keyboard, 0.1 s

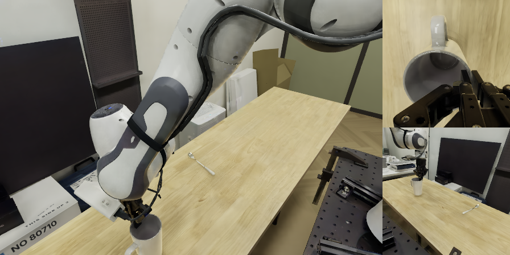R -153 582 457, 6 100 -2, -80 6 59, 6. Camera 707, 0 52 85, 100 0 0

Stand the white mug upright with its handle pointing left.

> f1 x6
